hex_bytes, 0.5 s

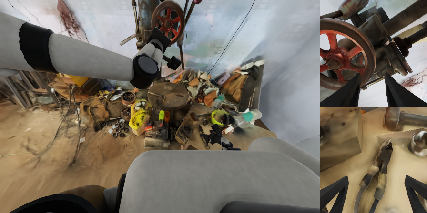R 384 685 353, -31 60 74, 92 -1 39, 78. L -9 87 462, 9 0 100, -55 83 5, 34. Base. Camera 756, 0 72 69, 100 0 0

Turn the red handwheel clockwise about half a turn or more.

8008008008008008001EA7E87E183B82A7E9816A0F800800800
